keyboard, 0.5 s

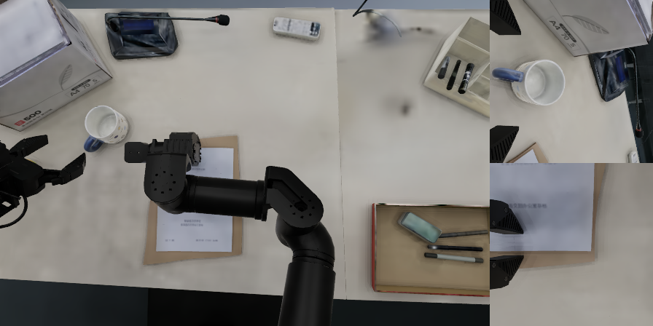R -198 945 177, 0 99 15, 1 -15 99, 29. L -496 824 173, 29 72 64, 91 0 -41, 108. Camera 977, -6 99 15, 100 6 0

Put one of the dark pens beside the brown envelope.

R> d98 r49 s31 k1 q1 z3
